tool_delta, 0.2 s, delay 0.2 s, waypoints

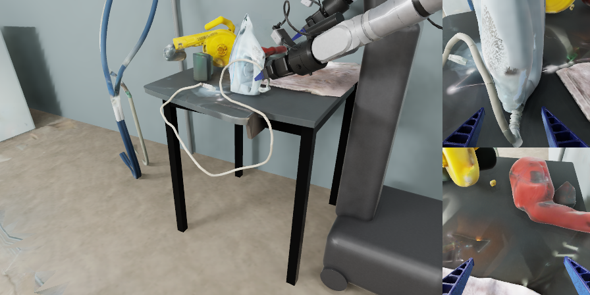R 308 231 1416, -73 60 32, 42 2 91, 103. L 132 285 1021, -54 43 72, 80 0 60, 67. Camera 357, -1 47 88, 100 3 0

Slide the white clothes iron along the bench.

L500500510501499499499
